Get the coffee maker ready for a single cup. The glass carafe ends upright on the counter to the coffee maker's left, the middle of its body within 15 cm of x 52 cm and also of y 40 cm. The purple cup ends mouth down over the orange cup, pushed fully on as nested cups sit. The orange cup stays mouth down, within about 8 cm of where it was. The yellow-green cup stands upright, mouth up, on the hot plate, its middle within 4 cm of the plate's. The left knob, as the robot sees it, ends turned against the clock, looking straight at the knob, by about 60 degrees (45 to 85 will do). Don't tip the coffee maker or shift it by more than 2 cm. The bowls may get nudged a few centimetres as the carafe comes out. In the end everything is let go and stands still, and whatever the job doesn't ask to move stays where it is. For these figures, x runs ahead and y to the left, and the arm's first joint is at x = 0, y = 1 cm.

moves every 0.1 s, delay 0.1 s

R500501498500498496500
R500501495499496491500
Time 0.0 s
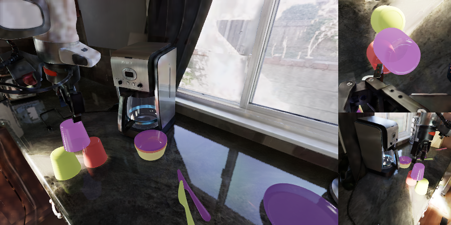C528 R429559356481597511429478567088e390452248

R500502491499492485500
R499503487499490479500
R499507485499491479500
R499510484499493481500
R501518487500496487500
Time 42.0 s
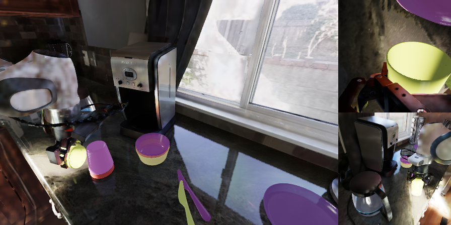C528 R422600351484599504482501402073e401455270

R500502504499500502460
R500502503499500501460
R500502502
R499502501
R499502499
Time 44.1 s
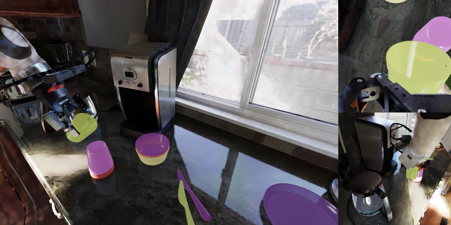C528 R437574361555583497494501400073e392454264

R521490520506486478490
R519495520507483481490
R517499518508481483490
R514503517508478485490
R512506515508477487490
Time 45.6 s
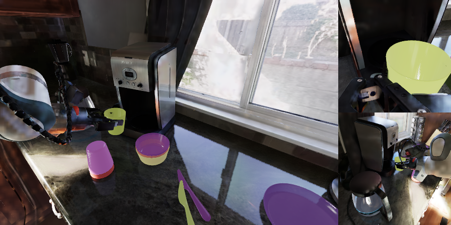C528 R459576381568533566570500428073e405457274

R509511518503492497490
R502508513502495500490
R497505508502497501490
R495501504502497501490
R494500502501497501490
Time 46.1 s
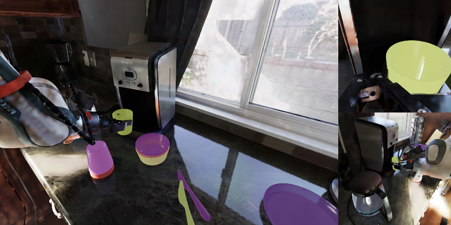C528 R463579386566529569572498431073e411460279

R493500501501497501490
R494500500501497502490
R495500499
R497501497
R498501497
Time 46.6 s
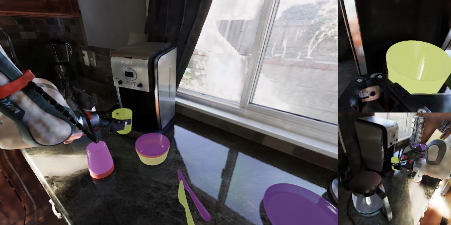C528 R462579387564529571575500433073e411460279

R498500497
R498499497
R499498497
R500497498
R500497498
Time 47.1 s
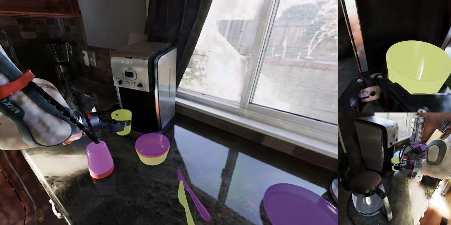C528 R462579386563530571575500433073e411460279

R500497499
hold
hold
hold
hold
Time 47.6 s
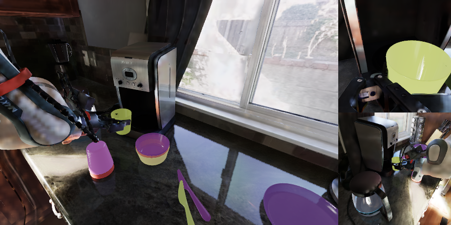C528 R462578386563529571575500434073e411460279

hold
R510501510
R519501520
R529501531
R535504539
R531509536
R530513535
R527515532
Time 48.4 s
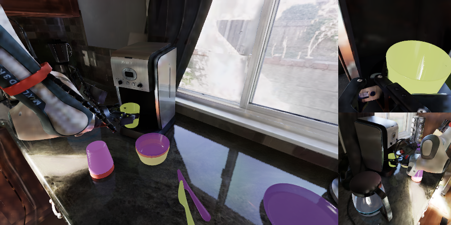C528 R471576395563528572575502433073e415462282

R526514530
R524513527
R521515524
R518516520
R515517517
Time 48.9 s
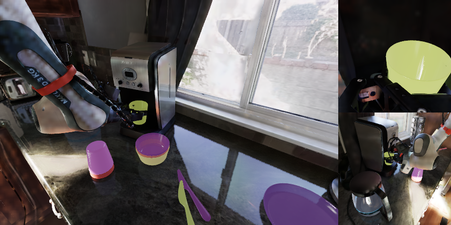C528 R477577402563528572575502433073e420466286

R513517515
R513516514
R511514511
R509515509
R508517507
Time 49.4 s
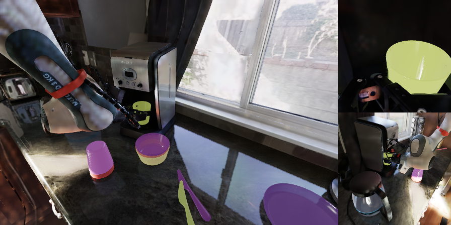C528 R479579404563529572575502434073e423468288

R507515507
R507513506
R507511506
R507509506
R506509506
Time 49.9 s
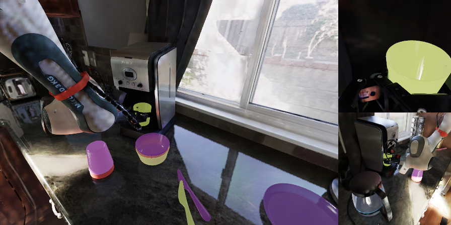C528 R479580404563529572575502434073e424469289

R506509506
R506508505
R505507503
R503504501
R502504499
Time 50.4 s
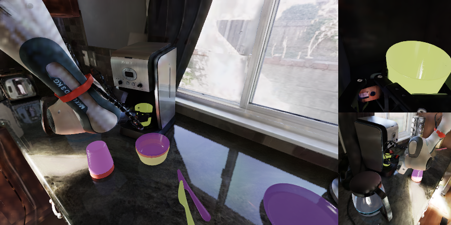C528 R480582406563529572575500434073e425471290

R501504498
R501504498
R500502499
R500500500
R500500500500500500514
R500500500500500500510
R500500500500500500510
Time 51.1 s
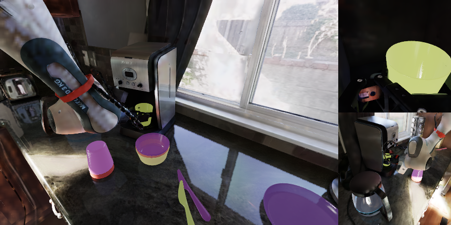C528 R480582406563530572575500434081e425471290

hold
R498495502
R497493503
R497493502
R497494501
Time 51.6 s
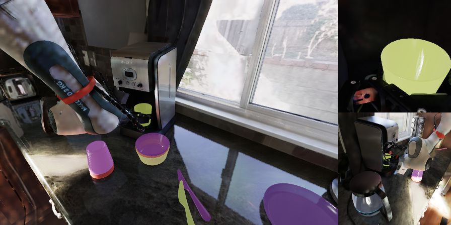C528 R480583406563530572575500434083e426471290

R498495499
R499496498
R499496498
R491496489
R483496480
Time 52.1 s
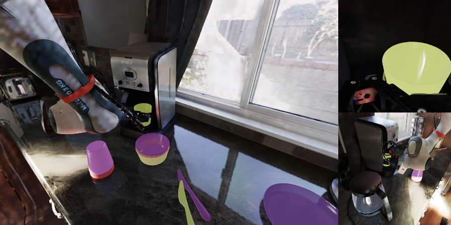C528 R480582407563529572575500434083e425470289

R472496468
R465493459
R459488450
R455483443503502501500
R457467445503502501500
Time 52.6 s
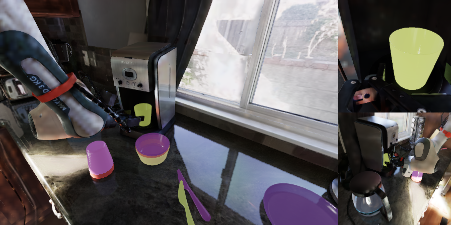C528 R469582396561531573577498436083e417464283

R461452450503502500500
R472434463503501500500
R479424474
R483419482501497502481
R483419485500495503481
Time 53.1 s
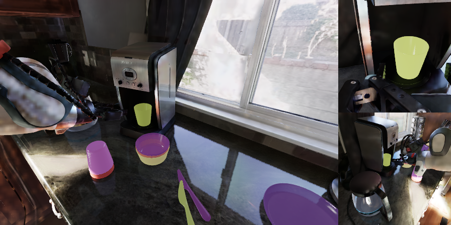C528 R457559386559531575579498439076e398455266

R483430486499491503460
R483439489499488504460
R493464502500491504466
R503485514501495504476
R510503523501498504486
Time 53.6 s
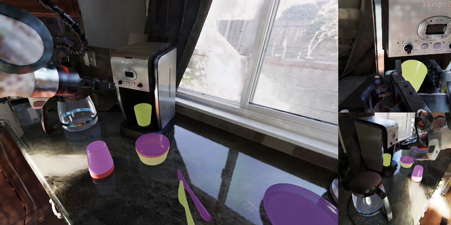C528 R454541383551532580585497447030e388453254

R513515528500499504495
R513517529500499504500
R513515528500500503500
R512511524
R512508520
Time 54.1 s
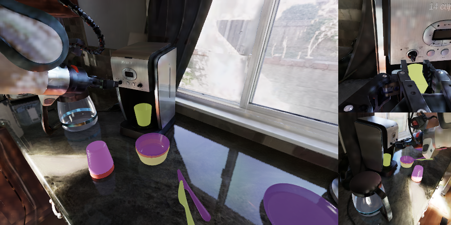C528 R456544389549534580586499448027e392453258

R510505515
R508503511
R507502508
R506502507
R506502507
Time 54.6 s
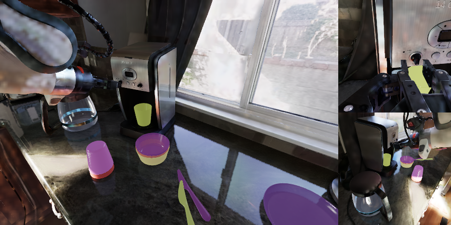C528 R457545391549535580586499448027e395453261

R506502507
R505502506
R504502504
R502502503
hold
